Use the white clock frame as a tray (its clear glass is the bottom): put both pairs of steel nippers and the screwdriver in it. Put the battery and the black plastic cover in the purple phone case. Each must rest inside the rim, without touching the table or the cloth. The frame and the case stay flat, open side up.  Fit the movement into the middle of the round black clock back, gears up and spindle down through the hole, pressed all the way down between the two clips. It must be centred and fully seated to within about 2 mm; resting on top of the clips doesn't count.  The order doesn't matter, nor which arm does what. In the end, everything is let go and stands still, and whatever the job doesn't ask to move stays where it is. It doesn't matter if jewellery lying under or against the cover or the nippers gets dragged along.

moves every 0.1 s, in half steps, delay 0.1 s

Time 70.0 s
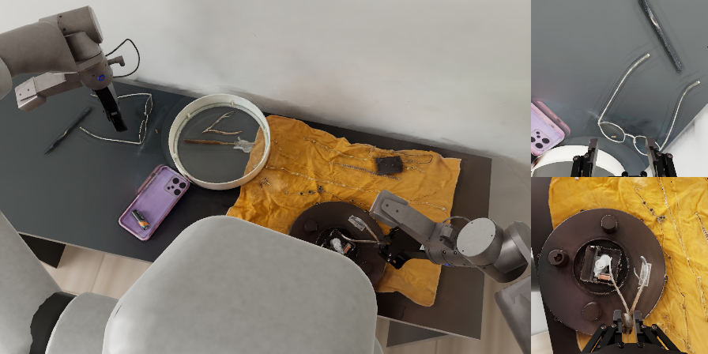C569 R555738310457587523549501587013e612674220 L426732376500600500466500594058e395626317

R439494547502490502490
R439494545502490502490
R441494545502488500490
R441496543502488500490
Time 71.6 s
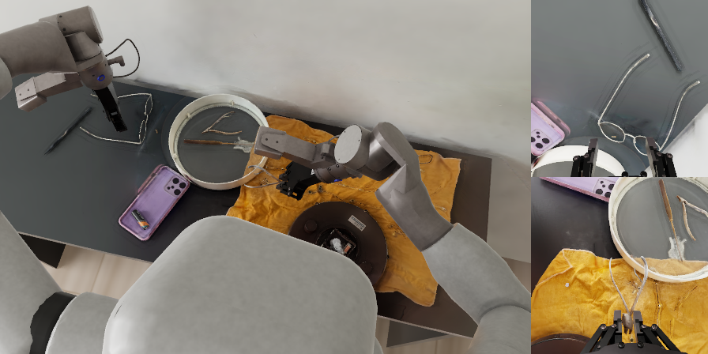C569 R507738342451586511523501597013e588684270 L426732376500600500466500594058e395626317

R441496543502488500490
R442498541502490500490
R444498540500490500490
R442498541500490500490e447468556
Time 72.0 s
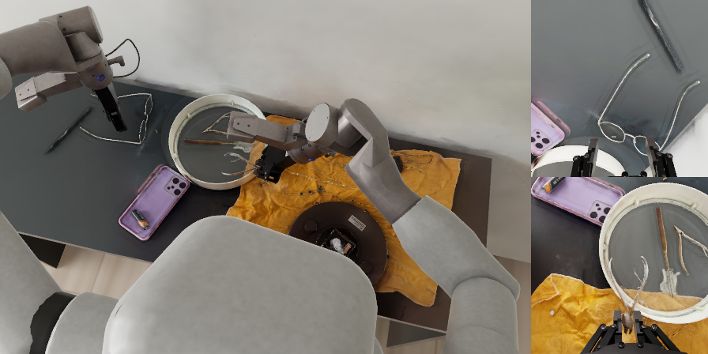C569 R497738348450586508516500599013e579682279 L426732376500600500466500594058e395626317

R443498543502490498490e447462556
R445498544504490497490
R452506537502492498490
R462518529500494498490
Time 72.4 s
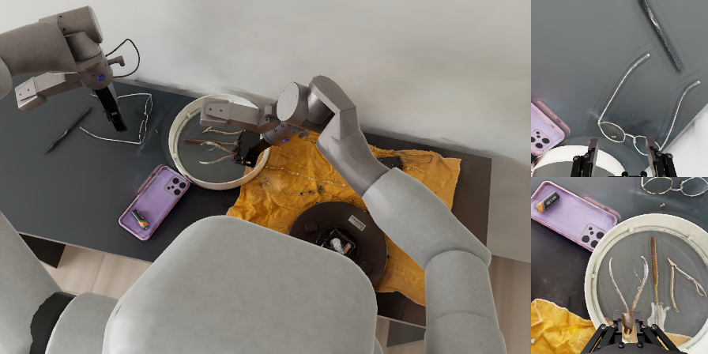C569 R485738356450586505509500600013e568677288 L426732376500600500466500594058e395626317

R481516518
R495520507
R501528504e499492504
R500532502e499494504
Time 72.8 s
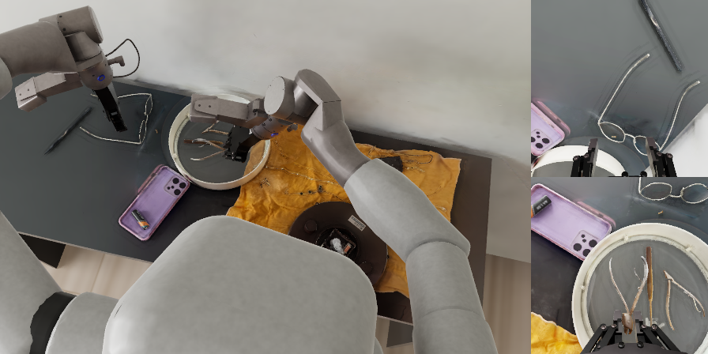C569 R481742359450586503507500600013e561675291 L426732376500600500466500594058e395626317

R507526505
R503516504
R500512502
R498514500
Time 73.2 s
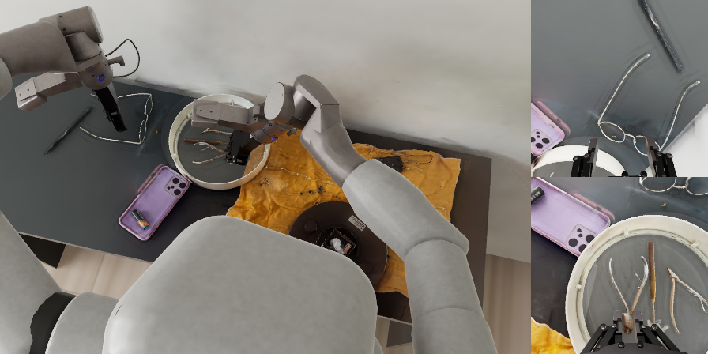C569 R481746359450587503507500600013e560674291 L426732376500600500466500594058e395626317

R500516500
R500516500
R502512500
R500510500
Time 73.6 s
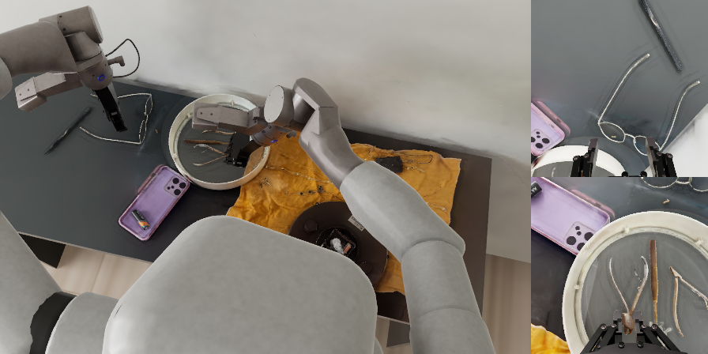C569 R481749359450587503507500600013e559675291 L426732376500600500466500594058e395626317

R500506500
R500504500e503492506
Re505492505
R507500505
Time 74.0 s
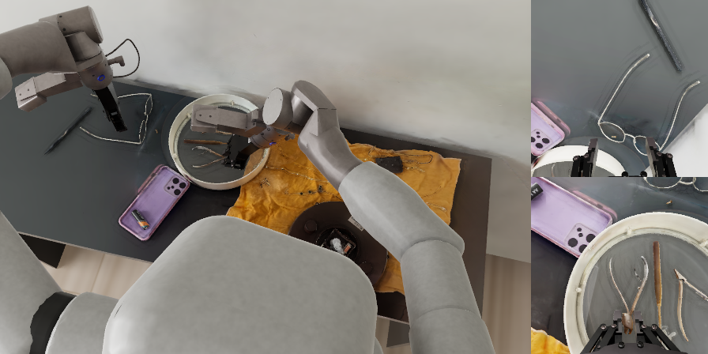C569 R480750358450586503507501600013e559675291 L426732376500600500466500594058e395626317

R507500507
R505500505
hold
hold
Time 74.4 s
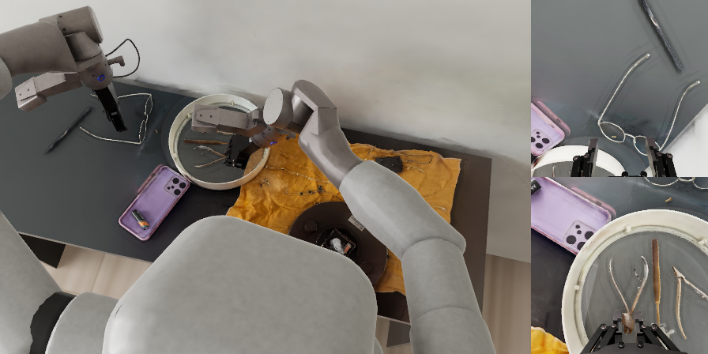C569 R481750359450587503507500600013e559674292 L426732376500600500466500594058e395626317

R500500500500500500514
R500500500500500500511
R500500500500500500508
hold
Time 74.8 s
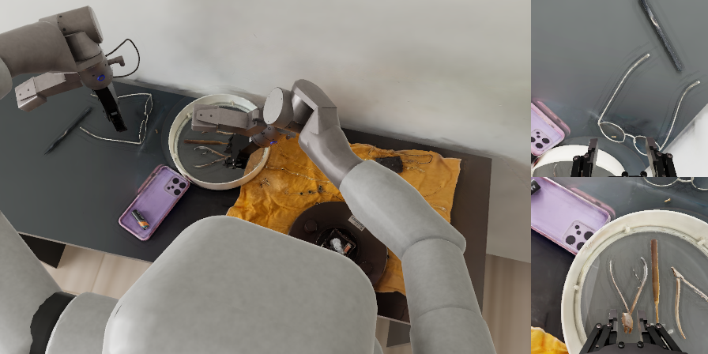C569 R481750359450587503507500600023e559674292 L426732376500600500466500594058e395626317

hold
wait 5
R502472500
R502444500
R513440502502504502540
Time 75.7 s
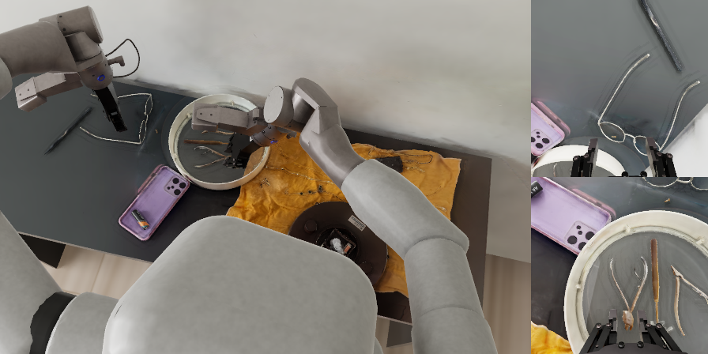C569 R482745359451587503507500600023e562673292 L426732376500600500466500594058e395626317

R523450502502510502540
R546474498500520502532
R558486496501526504513
R567500490499530504500
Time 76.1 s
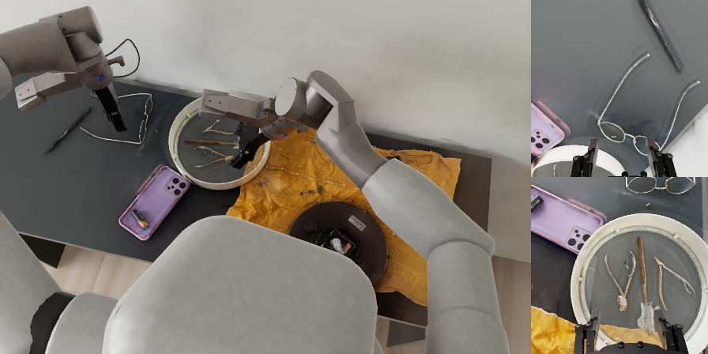C569 R488738359450586510517499598065e570674289 L426732376500600500466500594058e395626317

R567502488499530504500
R567502488501530504500
R569502488501532504500
R569504488499530504500
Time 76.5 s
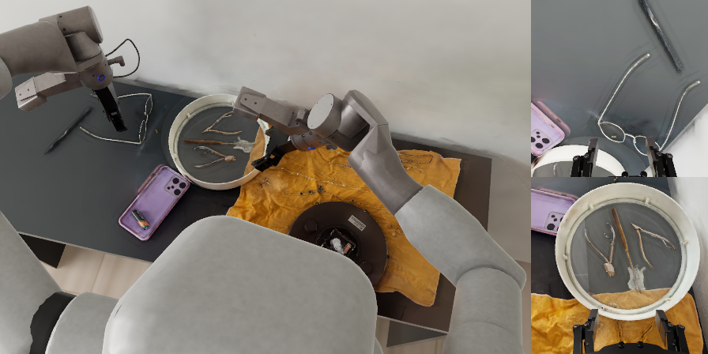C569 R503738359452585522539499592068e582680280 L426732376500600500466500594058e395626317

R567504488499530504500
R569502490501532504500
R567502488501530504500
R569504488501530504500
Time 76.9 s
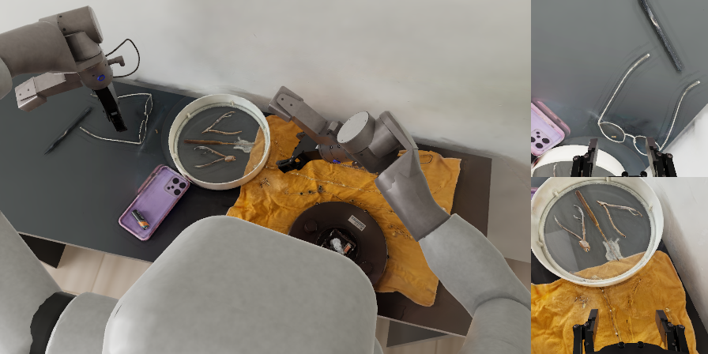C569 R519737357457584534561499579068e589686267 L426732376500600500466500594058e395626317

R569504488500532502500
R569506488500532502500
R567504488501530504500
R569504488501530504500
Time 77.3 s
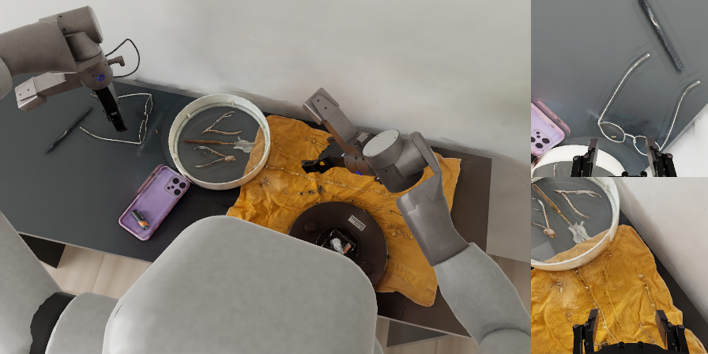C569 R531737357464583543575499566068e591690257 L426732376500600500466500594058e395626317

R569504488501532504500
R569504488501532504500e500516451
R569506488500530502500e498512456
R571504489500530500500
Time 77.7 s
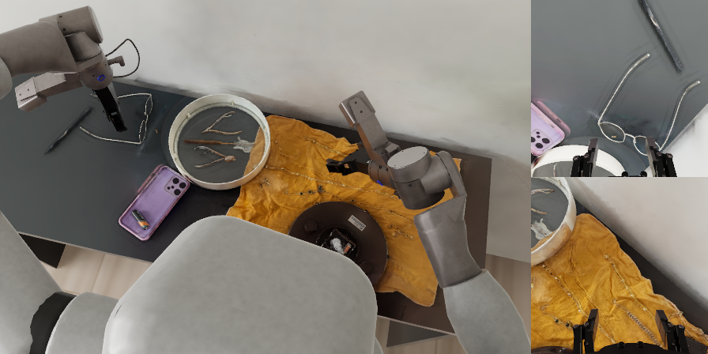C569 R548737355475581552590499545068e591694246 L426732376500600500466500594058e395626317

R569504488500532502500
R537504491501518504500
R529504491501516504500
R537502493500518502500
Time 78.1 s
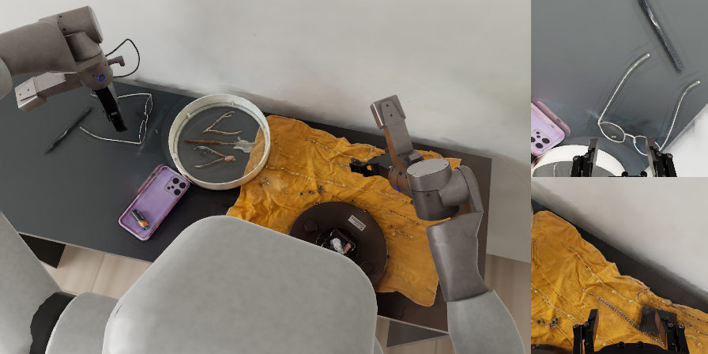C569 R559737354483581557596499529068e589697240 L426732376500600500466500594058e395626317

R541504493500518502500e495506481
R521502494500510502500e504500489
R519502495500510500500
R522502496500510500500
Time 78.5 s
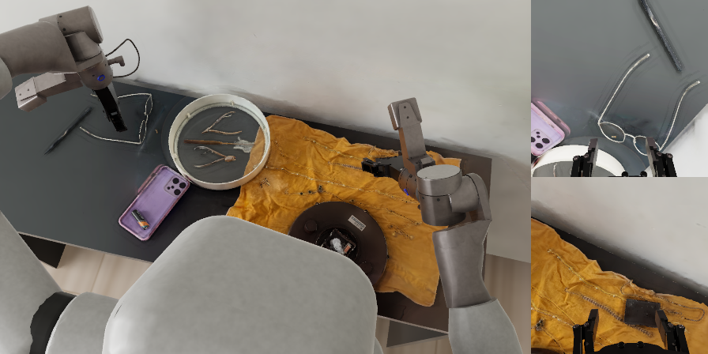C569 R565737354489580559598499520068e587698238 L426732376500600500466500594058e395626317

R519502495500510502500
R515502495500508502500
R511502496500506500500e505498495
R511502496500506500500e509496494
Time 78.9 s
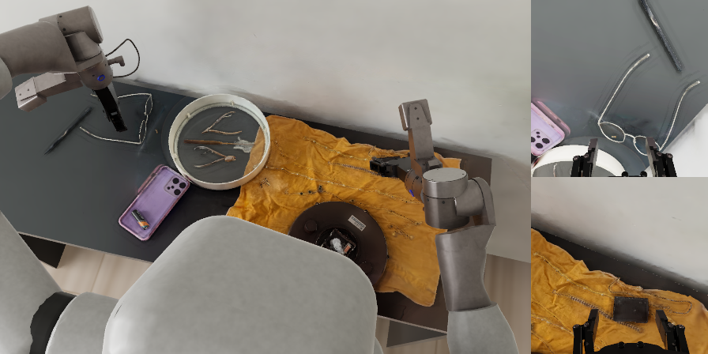C569 R569738353492580560599500514068e587698236 L426732376500600500466500594058e395626317

R514502498500506500500
R514500500500506500500
R508502499
R501504496
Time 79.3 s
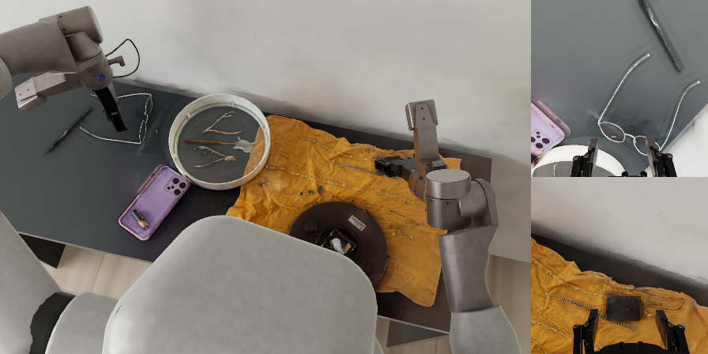C569 R572737353494580560599499510068e587698236 L426732376500600500466500594058e395626317

R499504496
R500502498
R500502498
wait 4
R497520509
R497536515
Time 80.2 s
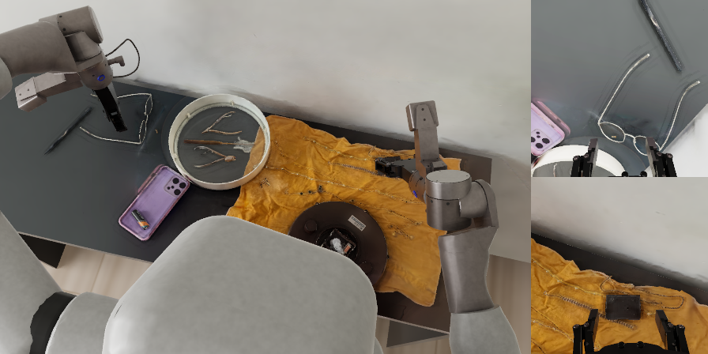C569 R572739353494580560600500510068e587698236 L426732376500600500466500594058e395626317

R496536513
R498526511
R500522510
R499520508
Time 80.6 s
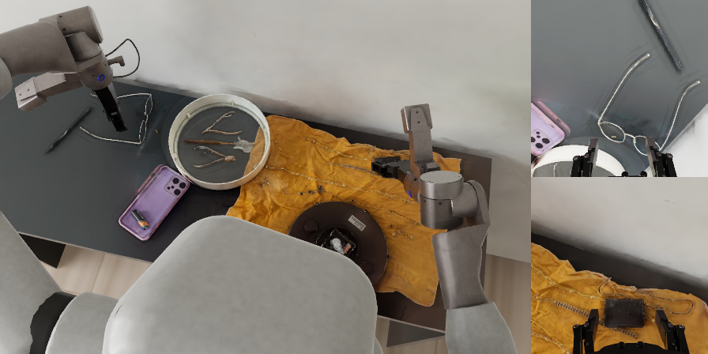C569 R571745355494580560600500510068e586698237 L426732376500600500466500594058e395626317

R499516506e513492506
R499514506e515492505
R505512507
R503512506
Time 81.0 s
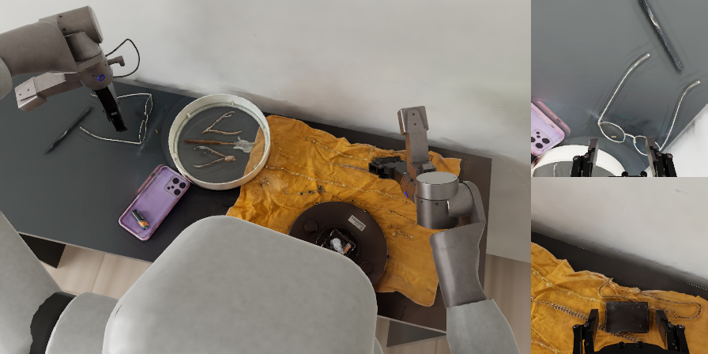C569 R571749356494580560599500510068e588698238 L426732376500600500466500594058e395626317

R503512504
R500508502
hold
hold
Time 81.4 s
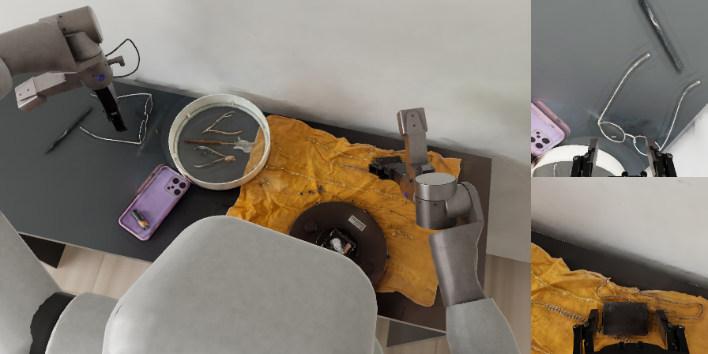C569 R571751356494580560600500510068e588697238 L426732376500600500466500594058e395626317

hold
R500500502502500500460
R500500502502502500460
R500500498500500500460
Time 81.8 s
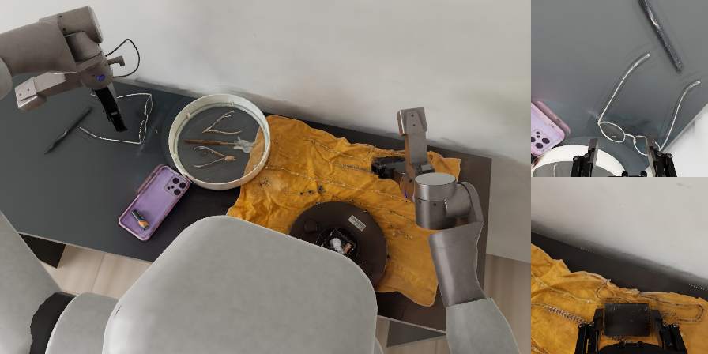C569 R571750357494580560600500510057e588697238 L426732376500600500466500594058e395626317

R500500498500500500460
R502500500500500500460
R502474500
R502446500
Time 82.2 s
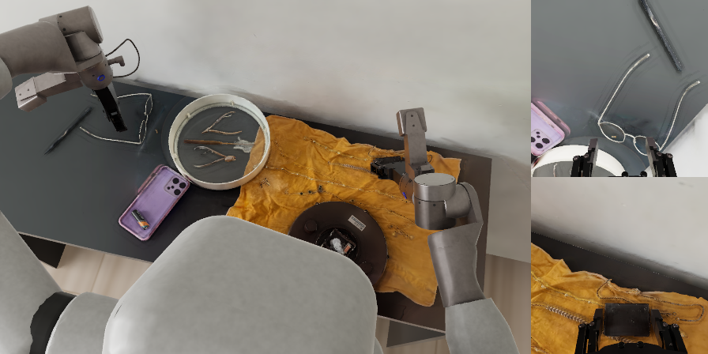C569 R571750356494580560600500510057e587698238 L426732376500600500466500594058e395626317

R501428504
R503424508
R501452508
R501480508
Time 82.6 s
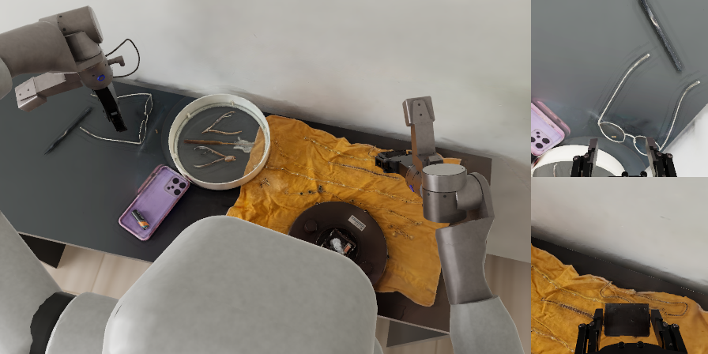C569 R571737356495580560600499510057e588697239 L426732376500600500466500594058e395626317

Re509496503
hold
R502498502
R500496502
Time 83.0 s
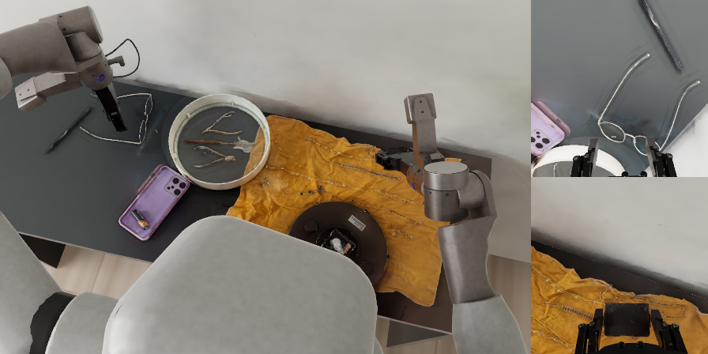C569 R571737356494580560600500510057e589697239 L426732376500600500466500594058e395626317

hold
hold
hold
hold
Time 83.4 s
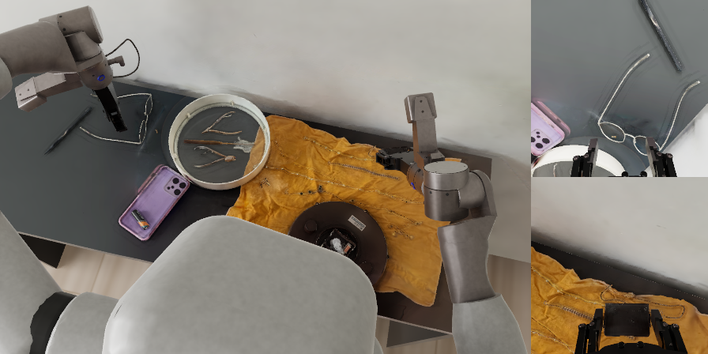C569 R571737357494580560600500510057e589697239 L426732376500600500466500594058e395626317

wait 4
R473500497500494500490
R444500492500490500490
R429502490500486500490
R427504489498486500490
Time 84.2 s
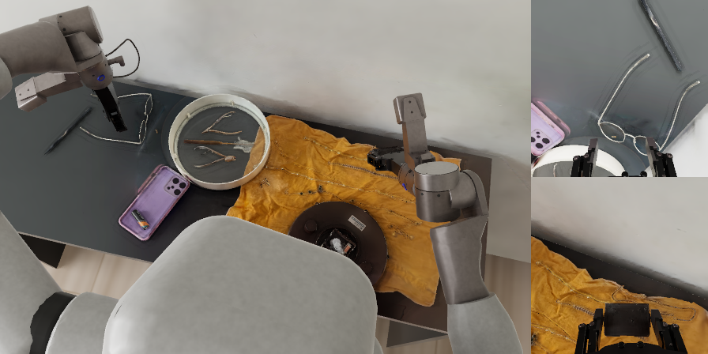C569 R564737356492579560599499514057e588697240 L426732376500600500466500594058e395626317

R429504488498486500490
R427498490500486502490e504496511
R429498490500486500490e506494513
R434500491502486498490
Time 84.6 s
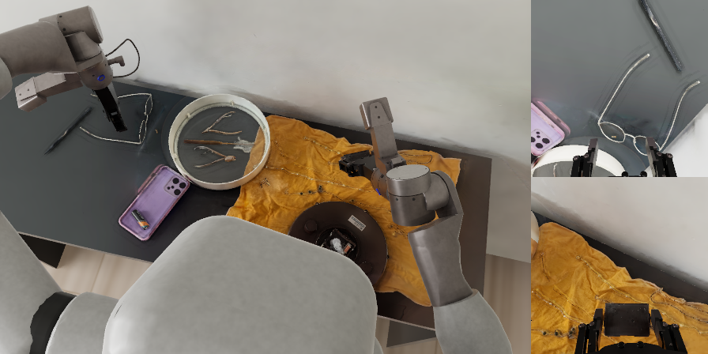C569 R548737353485580558597500525057e586698242 L426732376500600500466500594058e395626317

R432500492500486500490
R427500490500486500490
R430498492500486500490
R427498490500486502490e498496523
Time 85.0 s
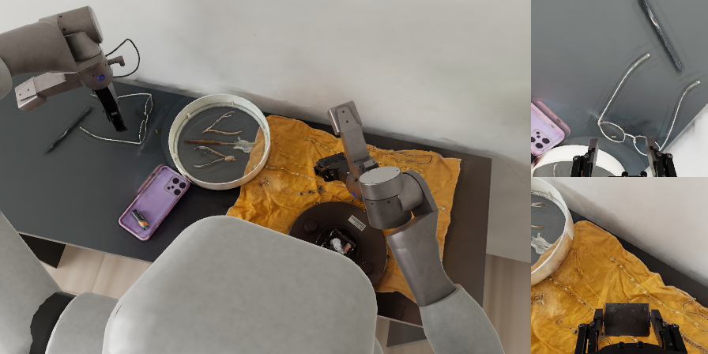C569 R536737352481580557594499533057e584698244 L426732376500600500466500594058e395626317

R430498492500486500490e501494526
R434500491500486498490
R432500492500486500490
R431500490500486500490
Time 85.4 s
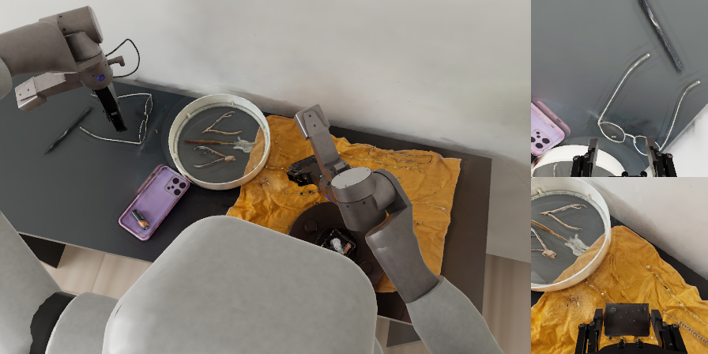C569 R522737350475580555591500542057e583698249 L426732376500600500466500594058e395626317

R429502490500486500490
R429502490500486500490e492492534
R429500490500486500490e494490538
R434498495502486500490
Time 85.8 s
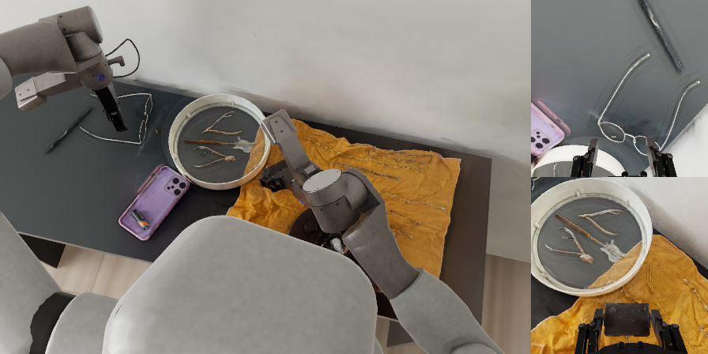C569 R506737347469580552586500552057e579698255 L426732376500600500466500594058e395626317

R430500492500486500490
R429500490500486500490
R429500490500486500490
R430500492500486500490e483486542
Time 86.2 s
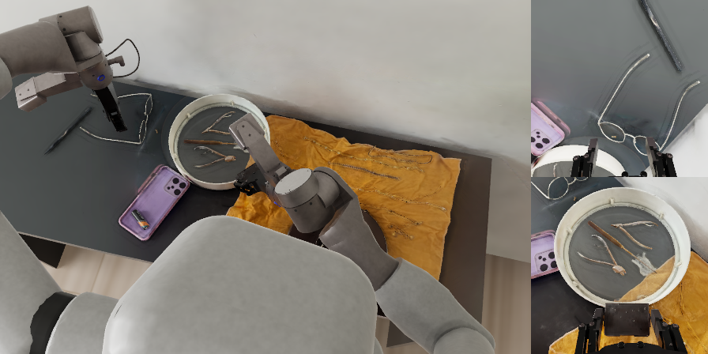C569 R492737345464580549580500560057e574697261 L426732376500600500466500594058e395626317

R430500492500486500490e484482546
R434498495502486498490
R432498492500486500490
R429500490500486500490
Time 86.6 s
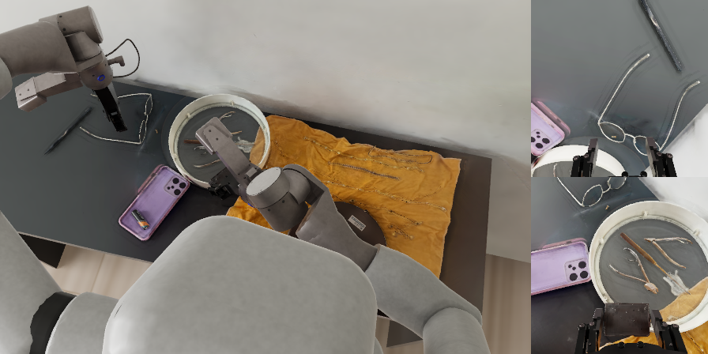C569 R480737344460580545575500567057e570695268 L426732376500600500466500594058e395626317

R430500492500488500490
R429500490500486500490e473474545
R429498490500486500490e476468549
R437498497502486498490
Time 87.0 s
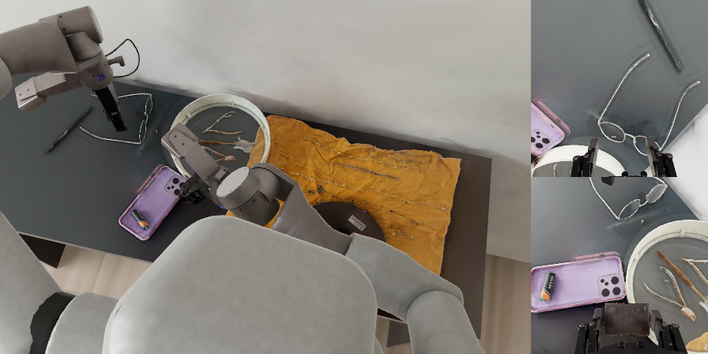C569 R465737341455580540568501573057e563692274 L426732376500600500466500594058e395626317

R438498495502488500490
R446500493502490500490
R456500494500492500490e477476528
R475500498e491474528
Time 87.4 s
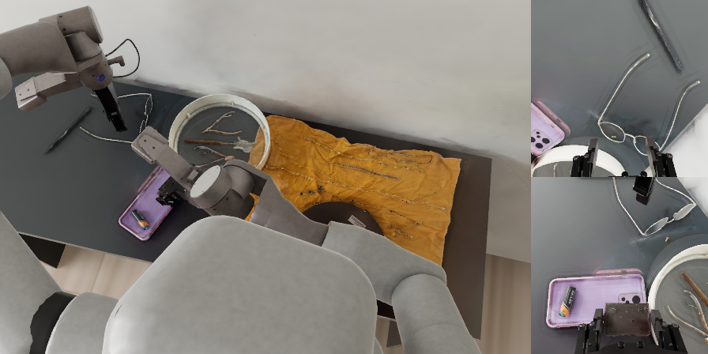C569 R452737339452580536561501579057e557687281 L426732376500600500466500594058e395626317

R485500505502496498490
R480500502502494498490
R477498496
R482500499500496500490
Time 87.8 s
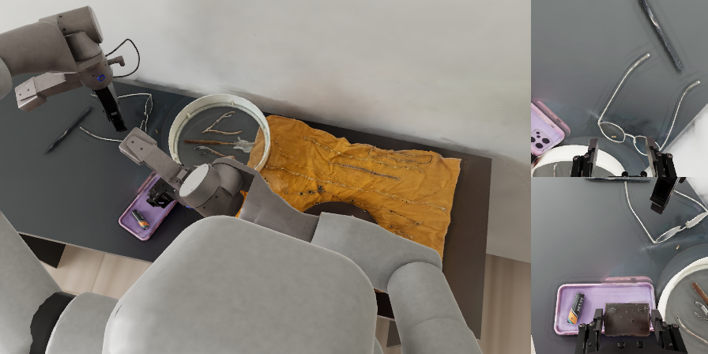C569 R449737339452580536559500581057e555684284 L426732376500600500466500594058e395626317

R484502499e493482516
R486500500e495480517
R486498502502496500490
R486500500
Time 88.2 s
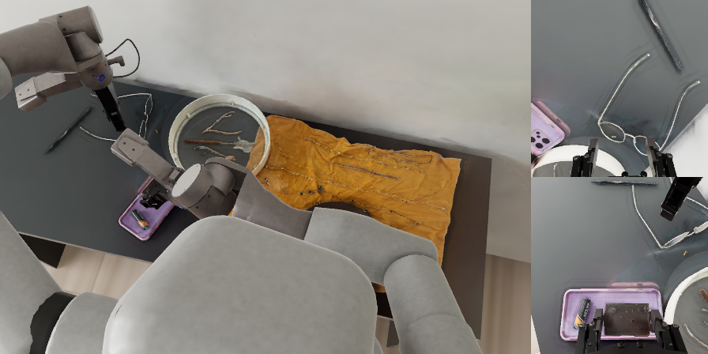C569 R446737339451580534557500582057e553681286 L426732376500600500466500594058e395626317

R492500499
hold
hold
hold
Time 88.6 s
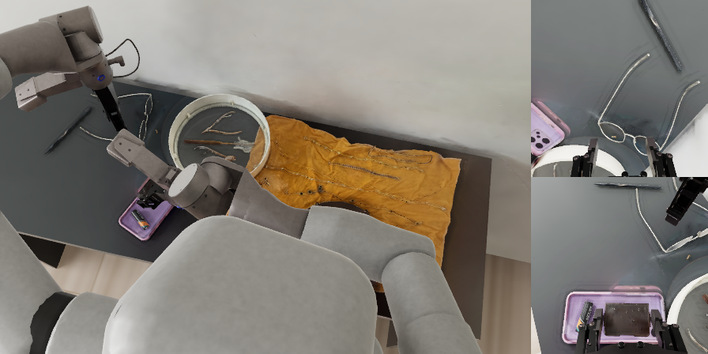C569 R445737339450580534557500582057e552681287 L426732376500600500466500594058e395626317

R500522502
R500540502
R502536498
R499530496
R498526498
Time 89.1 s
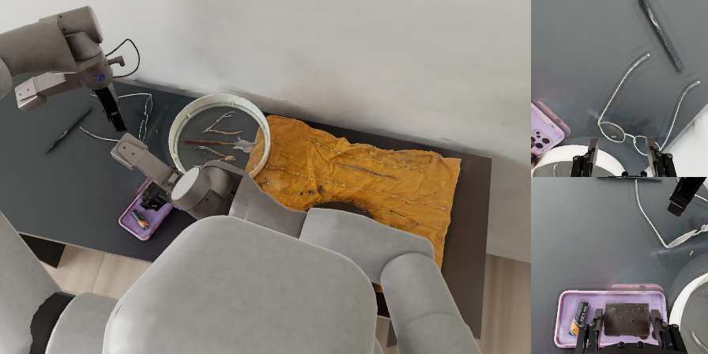C569 R445743340450579535557499582057e552681287 L426732376500600500466500594058e395626317

R501528496
R499524496
R497518496
R497516496
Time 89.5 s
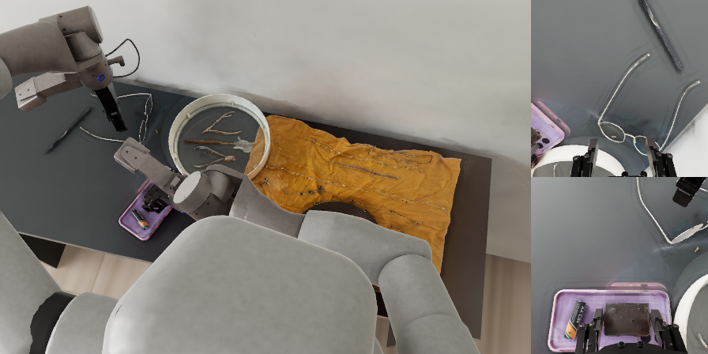C569 R445747340451580535557499582057e551682286 L426732376500600500466500594058e395626317

R497516496
R499516496
R499512496
R497510496
